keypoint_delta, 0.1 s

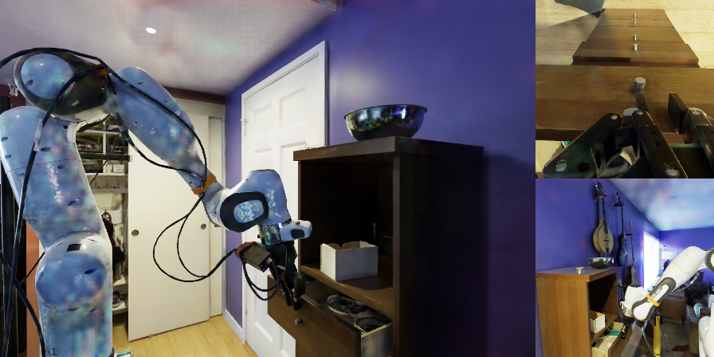R 67 316 662, 24 97 7, -49 6 87, 25. Camera 513, 0 0 100, 100 -1 0

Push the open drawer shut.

R544505530514496501511496509
